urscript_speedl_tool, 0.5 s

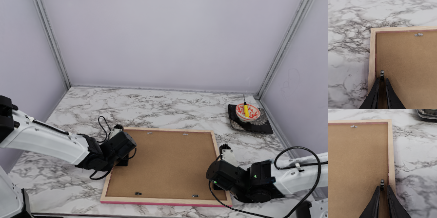R 230 606 354, -4 72 69, 100 3 2, 16. L -149 612 436, 3 73 69, 100 0 -4, 16. Camera 640, 3 65 76, 100 -4 0

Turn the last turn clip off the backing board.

speedl(in_tool([-0.002, 0.000, 0.000, 0.00, 0.00, 0.00]), a=5) # right
rq_move(214) # right
speedl(in_tool([-0.001, -0.001, 0.002, 0.00, 0.00, 0.01]), a=5) # left
rq_move(214) # left
